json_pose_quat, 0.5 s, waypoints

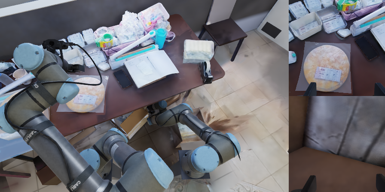R 634 -17 -615, 20 53 -82, -59 -60 -54, 87. L 375 339 444, 51 1 -86, 0 -100 -1, 87. Camera -105 16 1074, 47 -1 -88, -3 -100 0
{"right": {"position": [0.634, -0.017, -0.615], "rotation": [0.299, -0.894, 0.333, -0.002], "gripper": 0.087}, "left": {"position": [0.375, 0.339, 0.444], "rotation": [0.006, -0.965, 0.002, -0.263], "gripper": 0.087}}

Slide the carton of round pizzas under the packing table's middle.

{"right": {"position": [0.622, -0.005, -0.617], "rotation": [0.299, -0.894, 0.333, -0.001], "gripper": 0.088}, "left": {"position": [0.375, 0.340, 0.444]}}
